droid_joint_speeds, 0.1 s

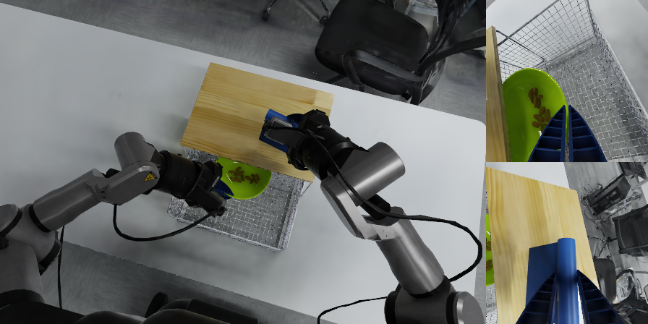R joints -53 -42 30 -103 128 -68 54, 529 -47 301, 54 47 -70, 83 -18 53, 26. L joints -31 47 -32 -105 -104 -64 -11, 363 59 161, 10 -64 -77, -88 30 -36, 3. Camera 185 -32 1054, 29 8 -95, 27 -96 0

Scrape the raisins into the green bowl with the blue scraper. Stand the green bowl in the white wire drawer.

[-0.03, -0.09, -0.14, 0.55, -0.03, 0.22, -0.23, 1.00, 0.00, 0.00, 0.00, 0.00, 0.00, 0.00, 0.00, 1.00]
